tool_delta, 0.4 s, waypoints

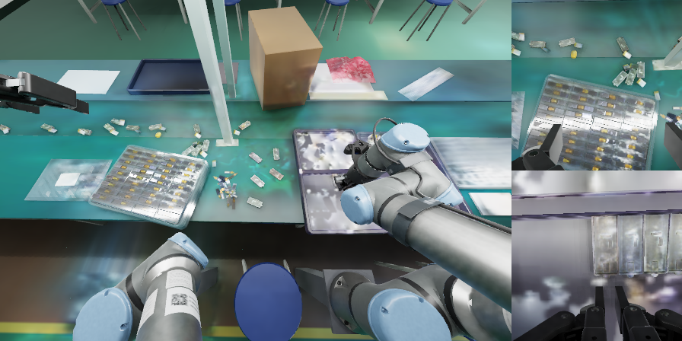R 336 604 230, 0 100 0, 100 0 1, 12. L -372 232 251, -2 88 48, 100 2 1, 88. Camera 640, 0 89 45, 100 0 0

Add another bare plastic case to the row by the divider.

R500500490500500514527
